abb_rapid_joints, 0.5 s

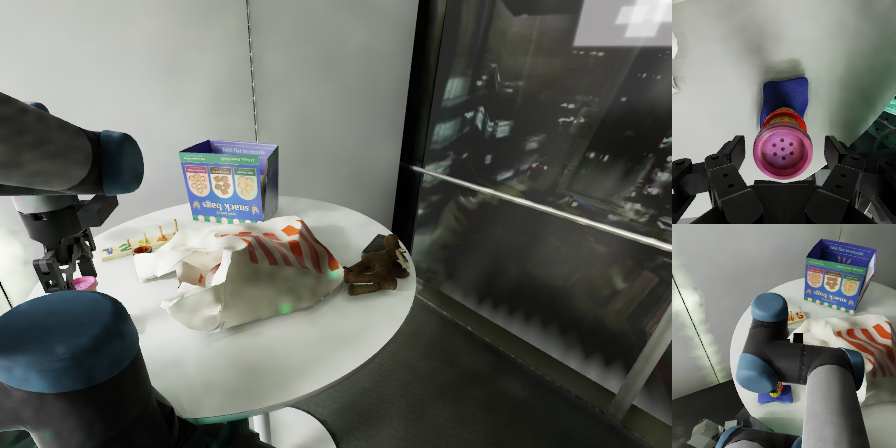R joints -150 -122 147 -116 -90 82, 230 -132 109, 0 0 -100, -61 79 0, 70. Camera -356 137 474, 34 -84 -43, -92 -39 3
MoveAbsJ [-150.1,-121.9,147.4,-115.5,-90.1,82.1], vmax, fine, tool0;
g_MoveTo 70.0;

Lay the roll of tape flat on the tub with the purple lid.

MoveAbsJ [-150.0,-122.9,141.8,-108.9,-90.1,83.8], vmax, fine, tool0;
g_MoveTo 70.2;
